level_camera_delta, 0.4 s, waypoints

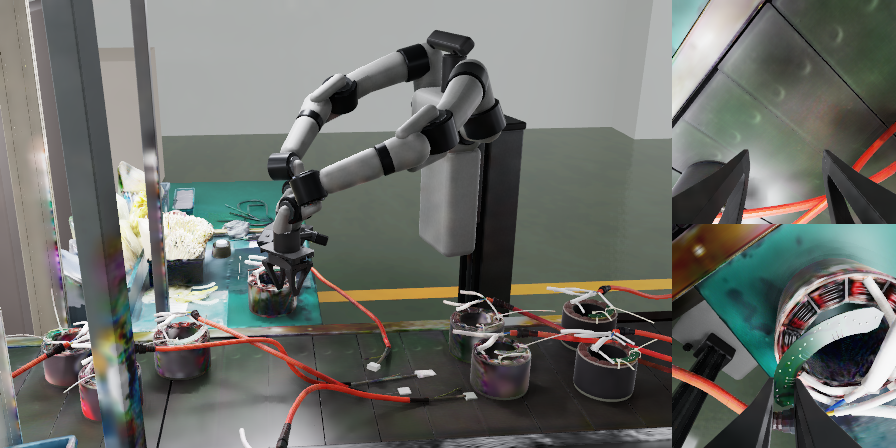R -111 723 1712, 2 100 0, -89 2 46, 13. L -103 695 1507, 0 100 0, 75 0 -66, 45. Camera 851, 0 34 94, 100 0 0

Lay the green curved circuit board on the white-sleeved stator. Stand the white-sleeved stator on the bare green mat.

R494502501500500503487 L501501495500500499501
